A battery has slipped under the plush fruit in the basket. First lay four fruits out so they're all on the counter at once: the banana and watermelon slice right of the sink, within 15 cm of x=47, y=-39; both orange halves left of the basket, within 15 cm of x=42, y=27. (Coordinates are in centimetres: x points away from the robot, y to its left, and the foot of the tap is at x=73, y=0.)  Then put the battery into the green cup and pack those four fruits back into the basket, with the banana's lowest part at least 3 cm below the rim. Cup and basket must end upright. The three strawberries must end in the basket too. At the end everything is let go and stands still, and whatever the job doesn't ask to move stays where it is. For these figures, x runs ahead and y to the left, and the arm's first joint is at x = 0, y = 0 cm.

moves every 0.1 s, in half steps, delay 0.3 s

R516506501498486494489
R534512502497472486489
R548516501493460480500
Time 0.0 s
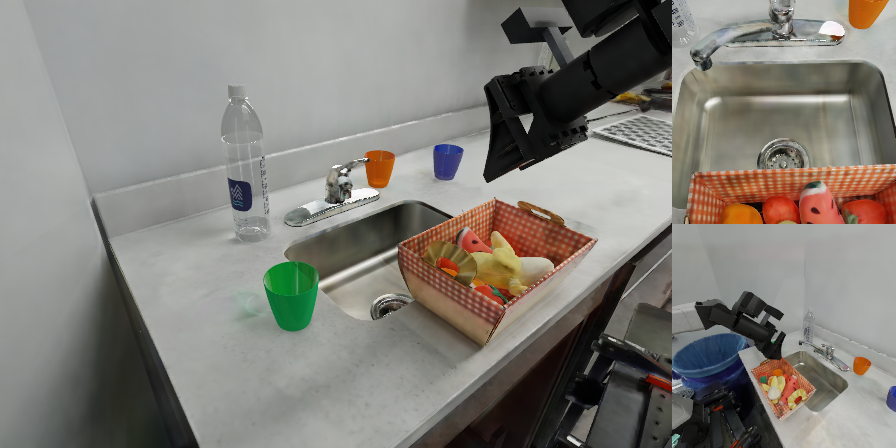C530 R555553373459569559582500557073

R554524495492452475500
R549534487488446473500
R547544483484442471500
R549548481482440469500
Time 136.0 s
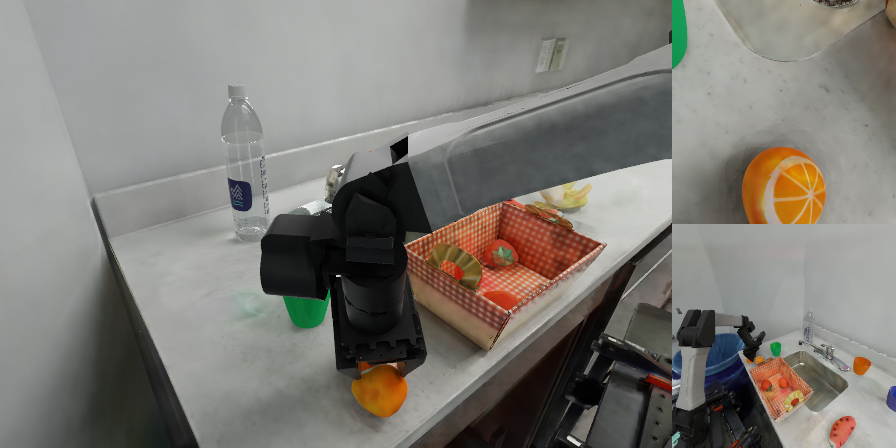C530 R515598327514591539599484503040

R477340545509498549500
R466368536509498547500
R477358545511500549500
R496362560511500547500
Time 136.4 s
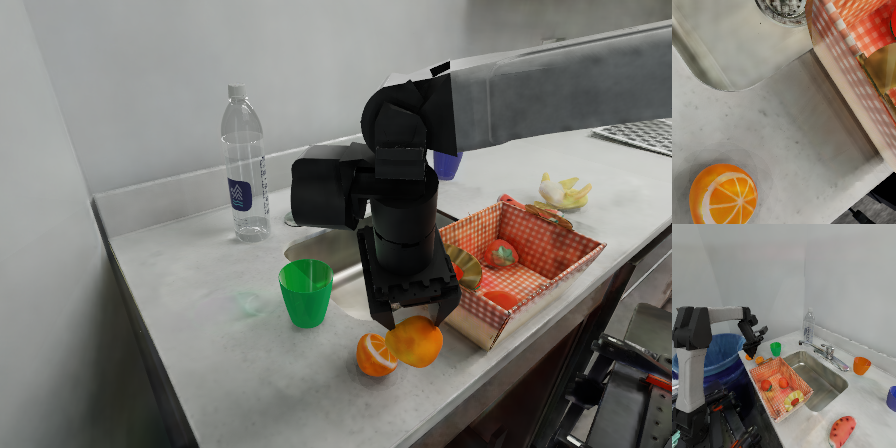C530 R523586332518592536598480503040

R515360573511498547500
R529374578513498545500
R538394571513498541505
R536414560514494535500
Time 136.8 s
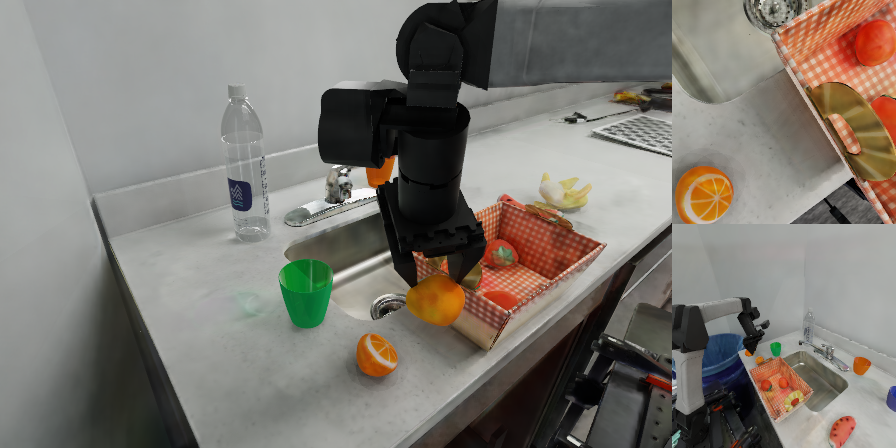C530 R529573337516593533598482505039

R536436560514494531500
R530448564516494531500
R527450572518494533500
R498446562524496538500
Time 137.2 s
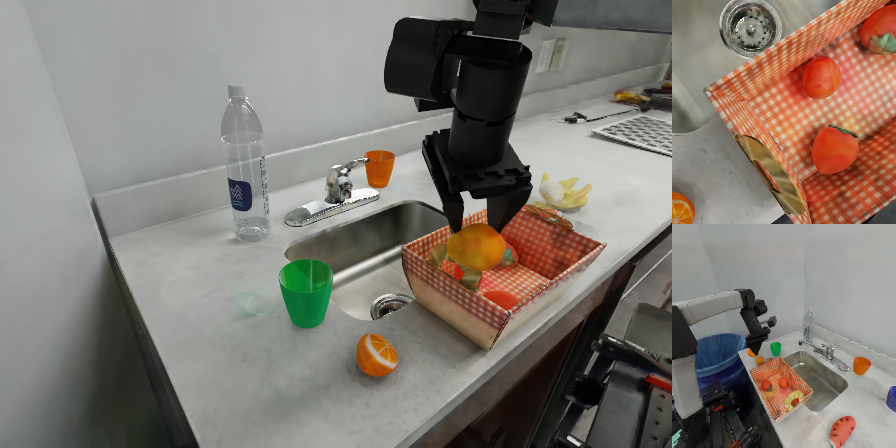C530 R542564347513595530599485504038

R490456567527494540500
R489472573529494540500
R497484582528496538500
R494498592532498538500
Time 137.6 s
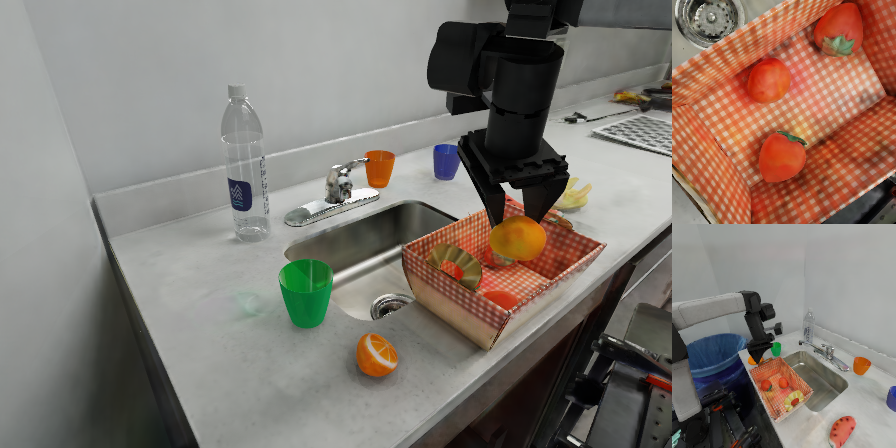C530 R555565351517596523598482506038

R480510591535496540500
R470520586538494538500
R460524588540494539500
R452526591541496541500
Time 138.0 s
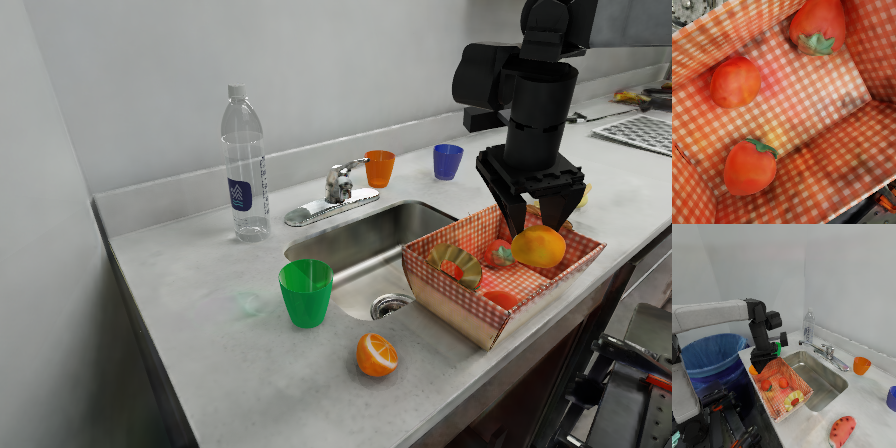C530 R564572355517597516598481508038

R450530595544498539500
R444506589544500539490
R442510586544500537495
R442512588544502535490
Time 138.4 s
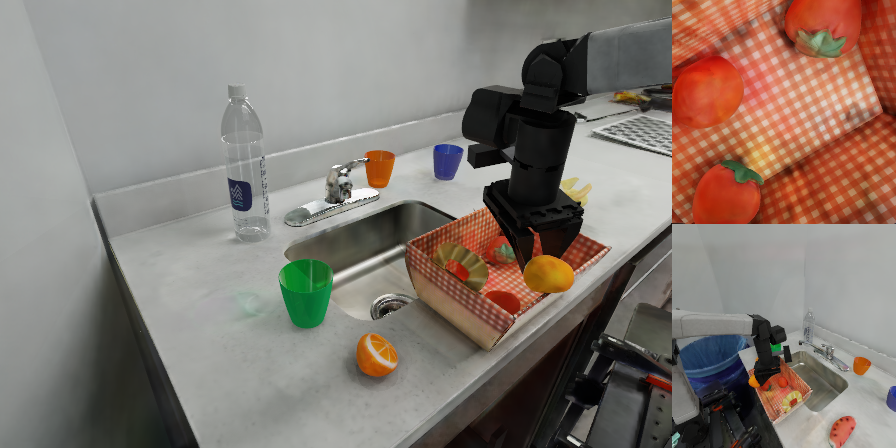C530 R569585356516598512598482512032

R448522585542502533490
R449516583540502531490
R447498583540504531495
R440492584540504529494
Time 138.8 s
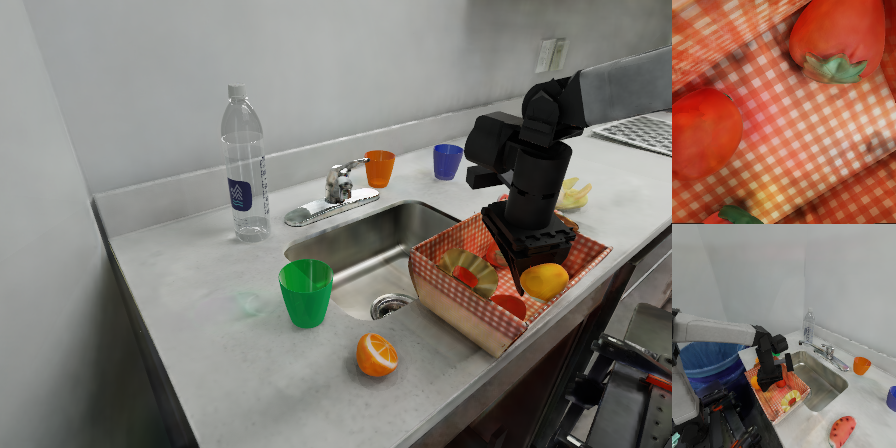C530 R569594357512598513598486514015

R441490582540504529496
R443492580538504527500
R445490579538504527500
R445486579538504527500
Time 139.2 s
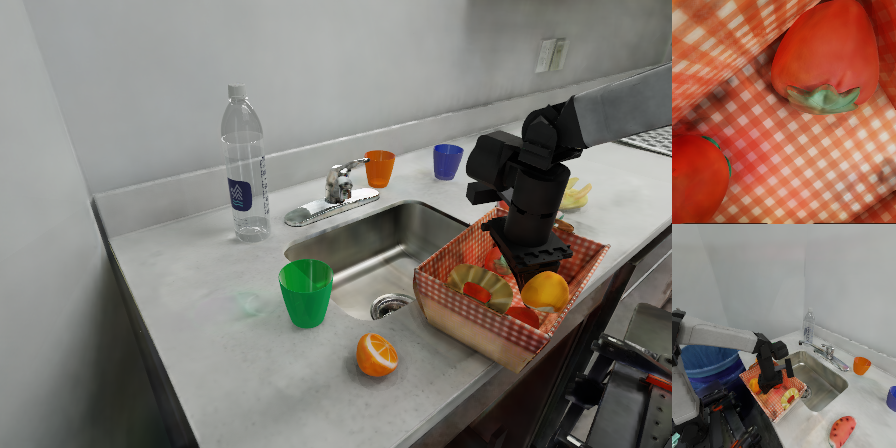C530 R570600358511598514598487514000

R445486577538506527505
R447486577536506526500
R447486575536506526500
R447480575537506524500
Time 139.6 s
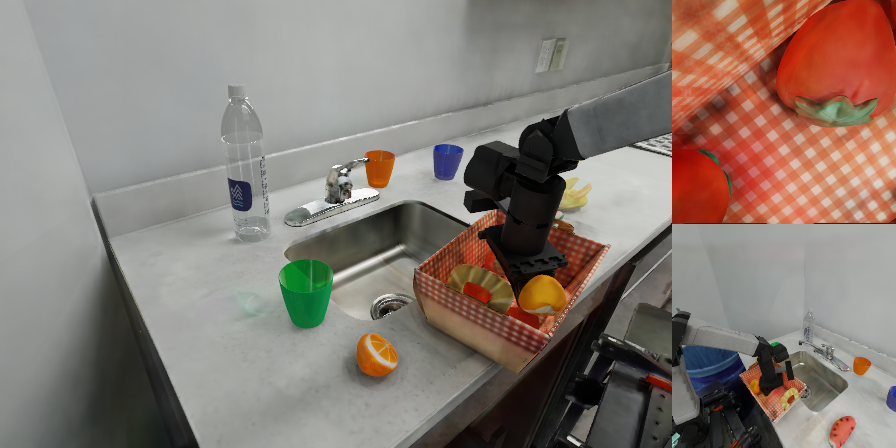C530 R570603358510598514598488514000

R447476573537506524540
R447476573537506524540
R441478572536506528540
R423480571536504534534
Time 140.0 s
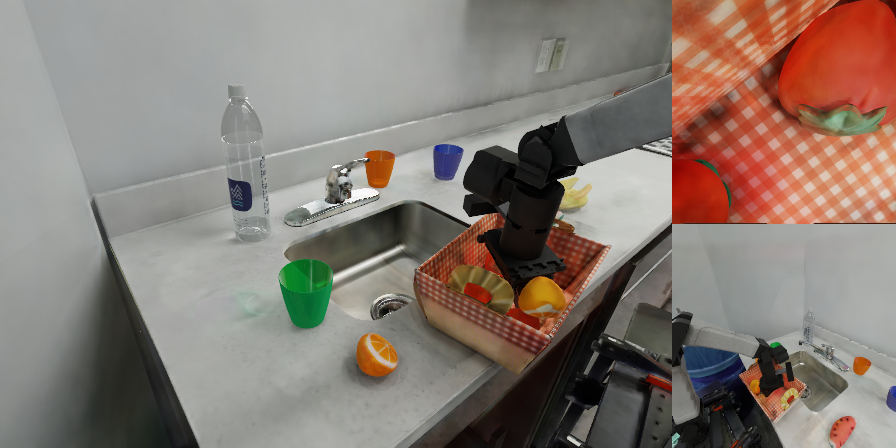C530 R570605358511598515598487514004

R411484570533504540522
R500500500500500500514
R500500500500500500506
R498500502500500500505
